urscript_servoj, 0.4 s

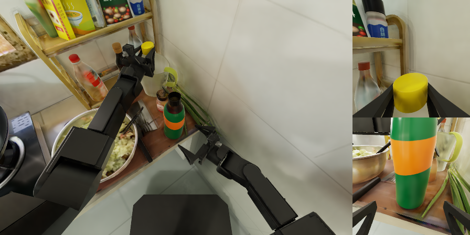R joints 7 13 22 -86 -1 28 -13, 446 -22 87, 64 77 -9, 77 -64 1, 99. L joints 25 -10 -18 67 16 -8 14, 727 129 244, 91 -35 21, -36 -93 0, 42. Torso joints 12. Base. Camera 219 24 614, 50 0 -86, 0 -100 0
servoj([0.1211, 0.2355, 0.3809, -1.4985, -0.0215, 0.4931, -0.2244]) # right
rq_move(2) # right
servoj([0.4413, -0.1791, -0.3205, 1.1641, 0.2868, -0.1470, 0.2421]) # left
rq_move(147) # left
set_torso([0.012])
set_base([0.000, 0.000, 0.0000])

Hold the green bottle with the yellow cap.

rq_move(1) # right
servoj([0.4413, -0.1767, -0.3205, 1.1639, 0.2868, -0.1472, 0.2421]) # left
rq_move(107) # left
set_base([0.000, 0.000, 0.0002])
